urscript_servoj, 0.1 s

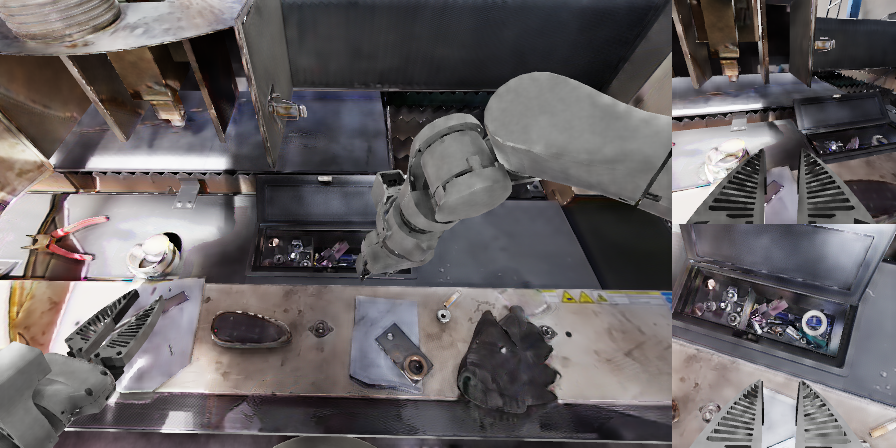R joints 48 -38 -108 -85 152 -51 -48, 562 -97 74, 17 13 -98, 26 -96 -8, 41. L joints 95 25 -26 -145 -34 33 -7, 478 285 121, 92 -21 -34, -22 -98 0, 39. Camera 279 -31 616, 59 1 -81, 2 -100 0
servoj([0.8464, -0.6605, -1.8898, -1.4780, 2.6476, -0.8908, -0.8439]) # right
rq_move(168) # right
servoj([1.6665, 0.4320, -0.4569, -2.5320, -0.5939, 0.5798, -0.1242]) # left
rq_move(172) # left

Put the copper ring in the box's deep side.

servoj([0.9085, -0.7257, -1.9199, -1.6002, 2.6859, -0.9905, -0.8942]) # right
rq_move(157) # right
rq_move(171) # left
